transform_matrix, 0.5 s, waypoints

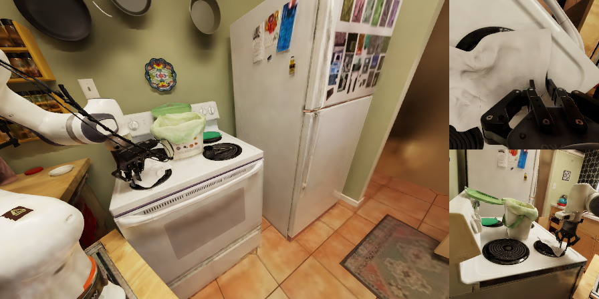R 271 233 32, -1 0 -100, -97 -24 1, 29. Camera 83 -403 392, 73 54 -43, 56 -82 -9
matrix: 0.237 -0.971 -0.009 0.271 -0.972 -0.237 0.001 0.233 -0.003 0.008 -1.000 0.032; gripper: 0.029

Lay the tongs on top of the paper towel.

matrix: -0.083 -0.996 -0.025 0.306 -0.997 0.083 0.008 0.210 -0.006 0.025 -1.000 0.118; gripper: 0.028
